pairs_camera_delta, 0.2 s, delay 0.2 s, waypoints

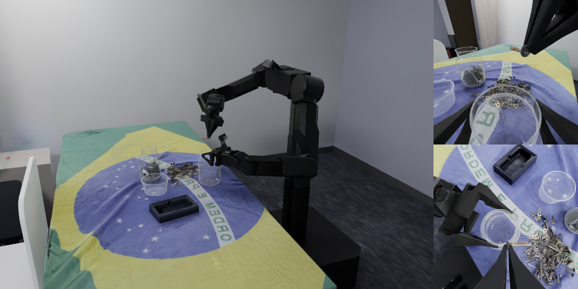R -36 -41 1784, -18 95 -27, -96 -11 26, 2. L -35 41 1770, -76 -14 63, 64 -27 72, 73. Camera 796, 0 -94 -34

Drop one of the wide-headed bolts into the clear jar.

R: position x=+20 y=+45 z=-27 rotation rx=-1.0 ry=+0.2 rz=-0.1 grip=-2 | L: position x=+0 y=-1 z=+1 rotation rx=+0.0 ry=-0.1 rz=-0.4 grip=-7
